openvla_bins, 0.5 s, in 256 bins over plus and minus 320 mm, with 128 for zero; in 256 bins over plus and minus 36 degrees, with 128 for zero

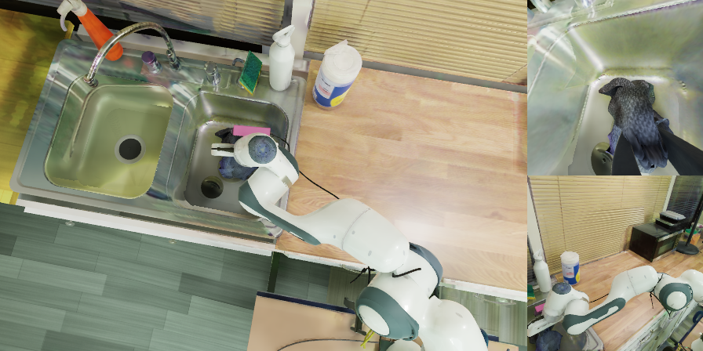R -90 -75 1070, -25 -4 97, 97 4 25, 28. Camera 986, 0 -20 -98

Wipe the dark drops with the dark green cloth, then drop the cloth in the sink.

128 131 143 128 128 128 0
